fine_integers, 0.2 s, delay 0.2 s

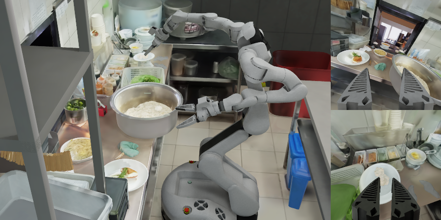R 532 -671 187, 58 -15 -80, -25 -97 -1, 43. L 218 261 239, 93 0 -36, 13 -94 33, 119. Base. Camera 66 2137 1491, 10 -84 -54, -99 -12 0
53219,-67056,18657,28864,-3764,9666,4284,21791,26084,23901,23971,4373,16470,11884,0,0,0

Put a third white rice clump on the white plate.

53107,-67022,18894,28859,-3690,9644,4364,21793,26087,23916,23971,4370,16473,11884,-3,7,-1
